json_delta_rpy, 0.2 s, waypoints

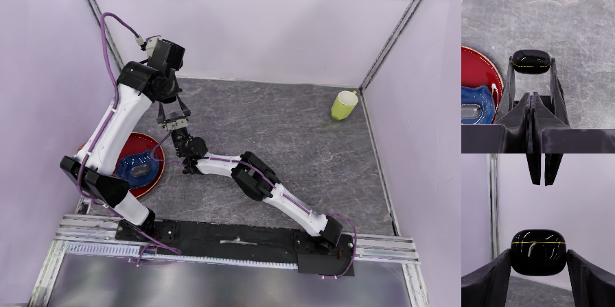R 392 251 248, 72 32 62, 38 -92 3, 54. L 360 238 328, 72 29 -63, 39 -92 3, 0. Camera -191 6 919, 50 3 -87, 7 -100 1

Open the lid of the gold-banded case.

{"right": {"position": {"x": -10.0, "y": -0.7, "z": 26.0}, "rotation": {"roll": 2.6, "pitch": -3.5, "yaw": 0.9}, "grip": 0.15}, "left": {"position": {"x": -4.3, "y": 3.7, "z": 0.0}, "rotation": {"roll": 0.2, "pitch": 1.2, "yaw": 0.2}}}
